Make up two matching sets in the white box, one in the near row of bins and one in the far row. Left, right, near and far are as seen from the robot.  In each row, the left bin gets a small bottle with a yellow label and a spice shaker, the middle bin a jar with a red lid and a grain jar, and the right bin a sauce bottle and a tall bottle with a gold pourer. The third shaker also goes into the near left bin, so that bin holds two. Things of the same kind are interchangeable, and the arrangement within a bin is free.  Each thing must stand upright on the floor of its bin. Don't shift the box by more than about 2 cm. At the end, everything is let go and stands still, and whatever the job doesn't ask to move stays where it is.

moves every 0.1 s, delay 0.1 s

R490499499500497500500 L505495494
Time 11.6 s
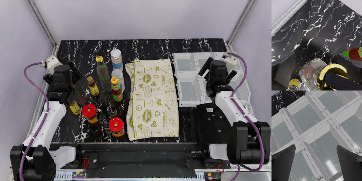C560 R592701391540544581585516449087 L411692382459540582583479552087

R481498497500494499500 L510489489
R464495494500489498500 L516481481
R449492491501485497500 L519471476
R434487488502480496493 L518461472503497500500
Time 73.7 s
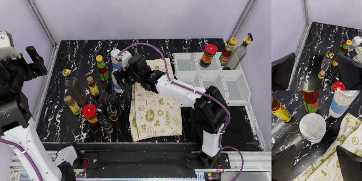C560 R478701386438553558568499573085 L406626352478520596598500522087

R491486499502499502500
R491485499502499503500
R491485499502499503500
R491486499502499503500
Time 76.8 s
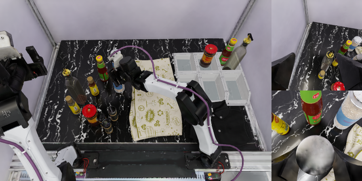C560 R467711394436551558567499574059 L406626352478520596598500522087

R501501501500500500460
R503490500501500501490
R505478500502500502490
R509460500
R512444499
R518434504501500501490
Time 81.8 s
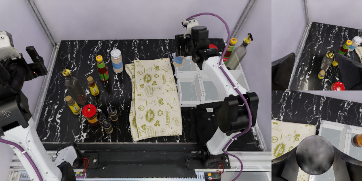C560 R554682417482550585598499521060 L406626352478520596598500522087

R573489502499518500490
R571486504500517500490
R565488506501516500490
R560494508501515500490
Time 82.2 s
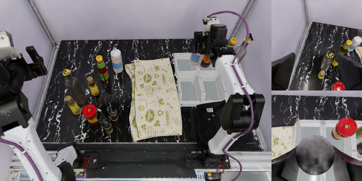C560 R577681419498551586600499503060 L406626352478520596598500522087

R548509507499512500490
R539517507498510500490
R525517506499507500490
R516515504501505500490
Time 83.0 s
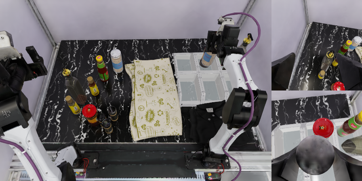C560 R592685422508551586600500491060 L406626352478520596598500522087

R506504498
R506505498
R506505498
R505503498
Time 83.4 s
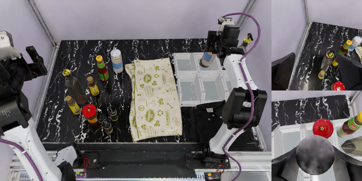C560 R593686422508551586600499491060 L406626352478520596598500522087

R504501498
R501500499
hold
hold
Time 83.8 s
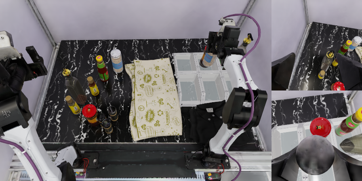C560 R594687422510551585599499489060 L406626352478520596598500522087

hold
hold
R499498500
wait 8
R500501502
R500504505
R500512505
R500520505
R500532505
R500542503
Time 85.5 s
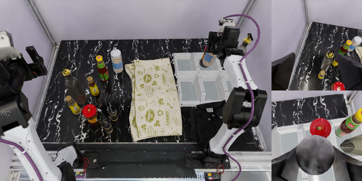C560 R594688423510550586599499488060 L406626352478520596598500522087

R500543503
R501538505
R501531507
R501519507
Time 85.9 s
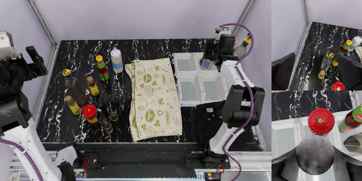C560 R594698422510552585599499488060 L406626352478520596598500522087

R501516506
R501515505
R501518504
R500521502
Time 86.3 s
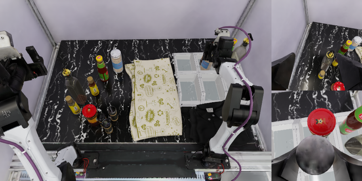C560 R594701423510550586599499488060 L406626352478520596598500522087

R500521502
R500521501
R500520502
R500519502
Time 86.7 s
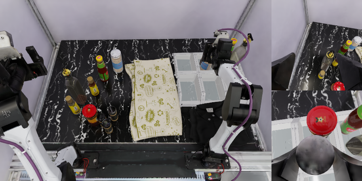C560 R594704423510550586599499488060 L406626352478520596598500522087

R500517501
R500515501
R500513501
R500512501
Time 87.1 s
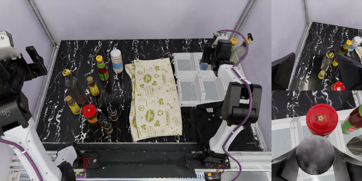C560 R594706423510550586599499488060 L406626352478520596598500522087

R500512501
R500513500
R500512500
R500509499
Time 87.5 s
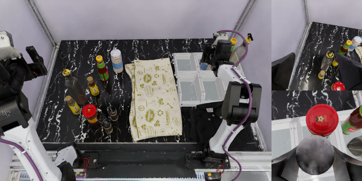C560 R594707423510550586599499488060 L406626352478520596598500522087

R500503500
hold
R500497500
R500497500
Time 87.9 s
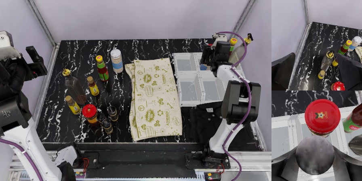C560 R594710423510551585599499488060 L406626352478520596598500522087

R500498500
R500498500
R500498500
R500498500
hold
R500498500
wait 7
R500502500
R500506500
R500506500
R500506500
R500504500500500500519
R500504500500500500519
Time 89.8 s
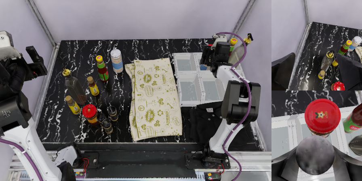C560 R594710423510551585599499488060 L406626352478520596598500522087

R500504500500500500518
R500509496497500500500
R499514493494500501500
R499514493494500501500
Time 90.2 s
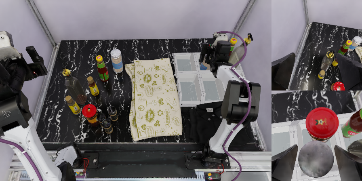C560 R595707425511546588599499488077 L406626352478520596598500522087

R499514493494500501500
R498504486494500501500
R497494479495500501500
R496484471497500500500
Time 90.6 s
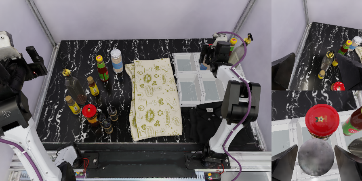C560 R594709424511549586599499488077 L406626352478520596598500522087

R495472466
R490467465501499500500
R485470465501498500500
R470480467500494500500
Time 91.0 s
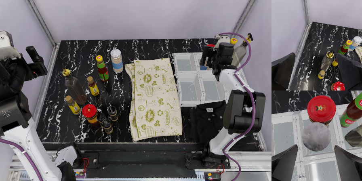C560 R593701414511549586599499488077 L406626352478520596598500522087

R454489468499491500500
R434496473499486500500
R423498477500484501500
R419500481500483501494
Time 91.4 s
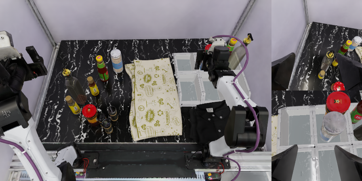C560 R579696405502548588600499499077 L406626352478520596598500522087

R418501484501484501494
R419501486502484501494
R419501486503485501500
R420498489504485501500
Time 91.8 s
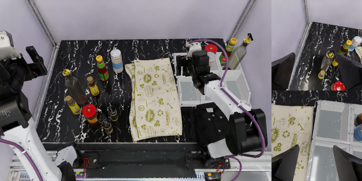C560 R555697400485548586599499517071 L406626352478520596598500522087

R419496491505485502500
R419497494505485502495
R417498496505485503495
R415492498506484504494
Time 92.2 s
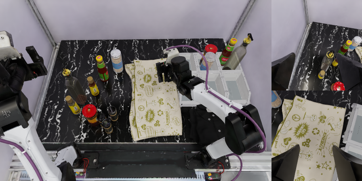C560 R527700393467548581592499538068 L406626352478520596598500522087

R413485499507484505500
R411483499508484506500
R410484498507484506500
R410487496506483505500
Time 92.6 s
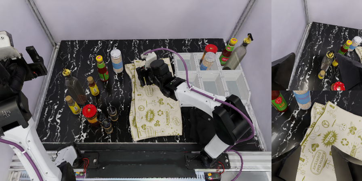C560 R504700390453546576585499553064 L406626352478520596598500522087

R410489495506483505500
R410489493506482505494
R408489490505481505494
R412489487505480505494
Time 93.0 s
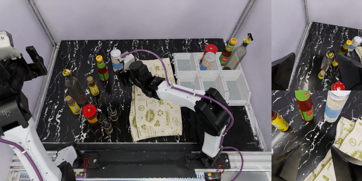C560 R479700387441542569576499566062 L406626352478520596598500522087

R416489486504480505500
R430492484503482503500
R439494485503485502500
R454498486502487500500
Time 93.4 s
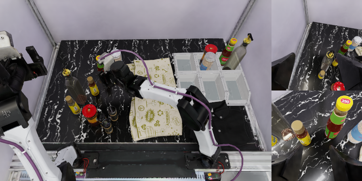C560 R452697384427536558563500578056 L406626352478520596598500522087

R464500487501489500500
R477502490500492499500
R485502493500494499500
R489502495500495499500
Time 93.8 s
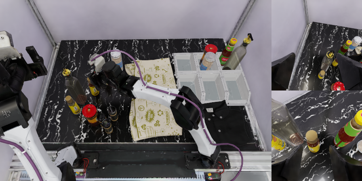C560 R444696382423535554557500582056 L406626352478520596598500522087

R489501495501496500500
R489501495501496500500
R490502496501496500500
R491501496501496500500
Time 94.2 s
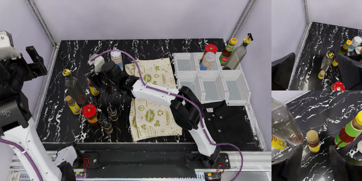C560 R443696382423535553557500582056 L406626352478520596598500522087

R494501496501497500500
R497499498
R499498499
R499497501
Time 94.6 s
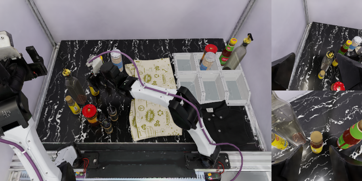C560 R441697380421535551554499584056 L406626352478520596598500522087

R500497501
R500498501
hold
hold
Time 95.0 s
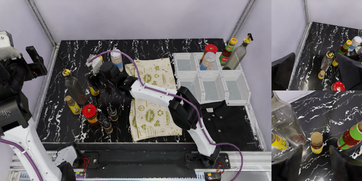C560 R441697380421535551554499584056 L406626352478520596598500522087

hold
R496506503
R492511506
R487516509
R483520511
R484517511
R485512510
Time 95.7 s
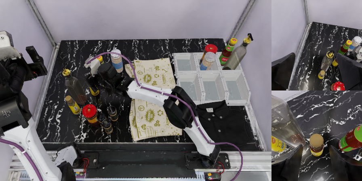C560 R438702382422536550554499584056 L406626352478520596598500522087

R488505508
R489500507
R492497505501500503493
R495495503501500502493
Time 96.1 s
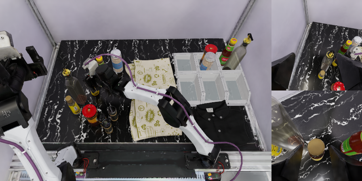C560 R434707385422537550554499584055 L406626352478520596598500522087

R497496501501500502491
R498496501
R498497501501500502493
R498497501501500501495
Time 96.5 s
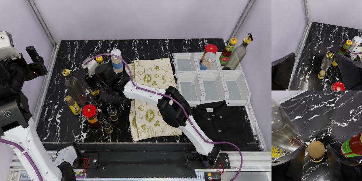C560 R434707385422536550554499584045 L406626352478520596598500522087

R498498501500500501493
R498499501500500501495
R498499501500500501460
R499500500500500500462
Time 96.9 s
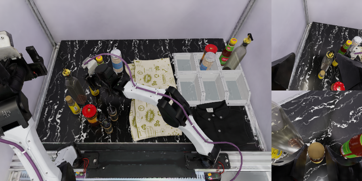C560 R433706385421535551554499584034 L406626352478520596598500522087

R500500500500500500472
R500500500500500500472
R500500500500500500472
R503486501501500501490
R506473502501500502490
R513458502
R520444503
R530439501
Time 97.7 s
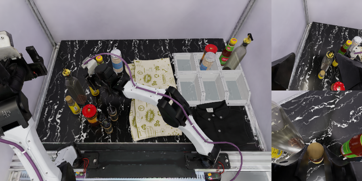C560 R433706385422536550554499584029 L406626352478520596598500522087

R537435499502500503490
R533437501504501505490
R533440503505501506490
R525451502505501505490
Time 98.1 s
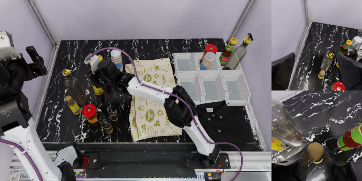C560 R440699384422539549553500585029 L406626352478520596598500522087

R525464499504500504490
R525467499503500503490
R526467499503500503490
R525460502504501505490
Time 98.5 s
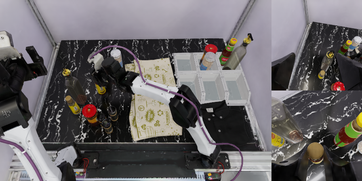C560 R444698383423541548553500585029 L406626352478520596598500522087

R523456502505501506490
R522457501505501506490
R521459500505500505490
R521462500505500505490
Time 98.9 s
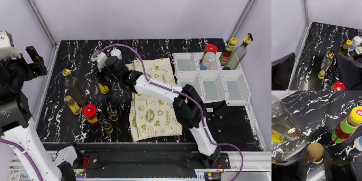C560 R448696384423541549554501584029 L406626352478520596598500522087

R519463501505500505490
R516465501505500505490
R513465502505501505490
R512465501505501505490
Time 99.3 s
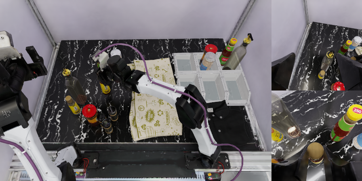C560 R450695383423541548553501585029 L406626352478520596598500522087

R512466501505501505490
R512466501505501505490
R511466501505501505490
R507469502504500505490
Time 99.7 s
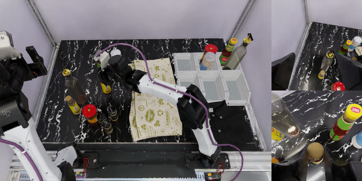C560 R451693383423540549554500584029 L406626352478520596598500522087

R503478502503500504490
R500492501
R497503500
R496506500
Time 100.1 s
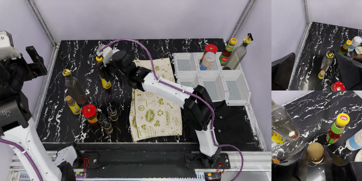C560 R453685384421535551554499584029 L406626352478520596598500522087

R497506500
R497506500
R497506500
R498506500
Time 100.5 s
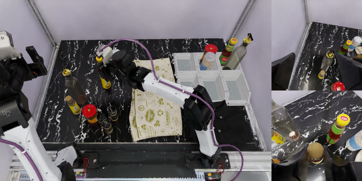C560 R453685384421535551554499584029 L406626352478520596598500522087

R498507500
R499507501
R499507500
R499507501
R499507501
R499507501
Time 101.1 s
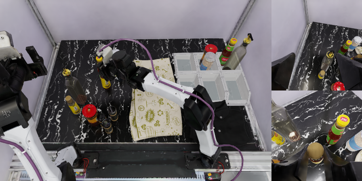C560 R453685384421534551554499584029 L406626352478520596598500522087

R499505500
R500502500
hold
hold
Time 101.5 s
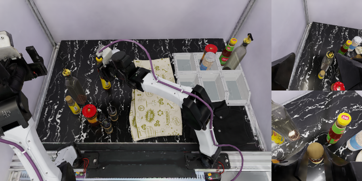C560 R453687384421536550554500584029 L406626352478520596598500522087

hold
R506497502500501500490
R513495506500503500490
R525491512500506500490
R537486517500508500490
R553476525501512501490
R564463527503514503490
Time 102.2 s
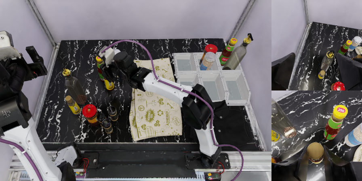C560 R458691387424539552557500582029 L406626352478520596598500522087

R571454528504516504490
R574453528504517504490
R574459529503518503490
R575470528501518501490
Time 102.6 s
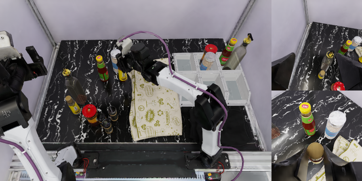C560 R474685396430537562566500575029 L406626352478520596598500522087

R576480528500518500490
R576484526499518499490
R576485526499518499490
R575482525499518500490
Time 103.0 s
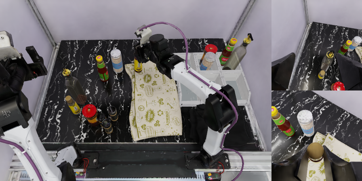C560 R495679408441535573578499563029 L406626352478520596598500522087

R575481524500518500490
R575480523500518500490
R575478523501518500490
R574476523501518500490
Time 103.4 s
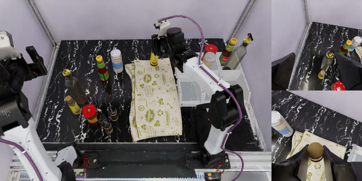C560 R520679419457537582588500547029 L406626352478520596598500522087

R573472525502518501490
R572469527503518501490
R570473529503518501490
R569484530501518500490
